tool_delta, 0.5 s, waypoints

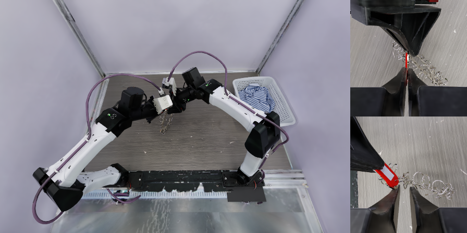R -44 633 396, -85 53 -5, 9 24 97, 15. L -78 596 370, 68 54 49, 38 32 -87, 3. Camera 856, -2 87 49, 100 3 0

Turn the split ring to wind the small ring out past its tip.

R497500493502515502494 L501501499499501500497
